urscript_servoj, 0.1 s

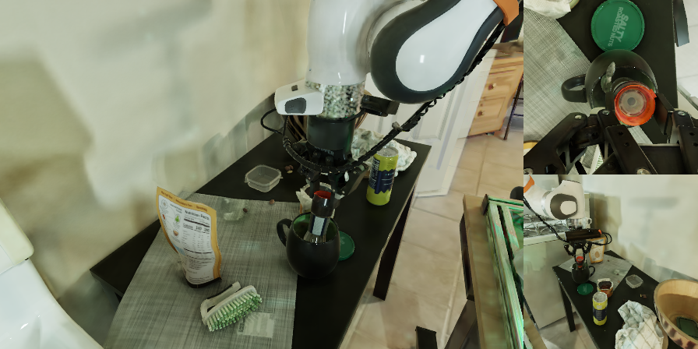R joints 13 -9 0 -151 1 143 -56, 411 101 170, 0 1 -100, -93 37 0, 41. Camera 297 578 537, 37 -75 -55, -91 -42 -4
servoj([0.2324, -0.1553, 0.0049, -2.6399, 0.0174, 2.5030, -0.9738])
rq_move(136)

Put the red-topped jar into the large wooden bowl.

servoj([0.2261, -0.2633, 0.0014, -2.5931, 0.0128, 2.3420, -0.9861])
rq_move(251)
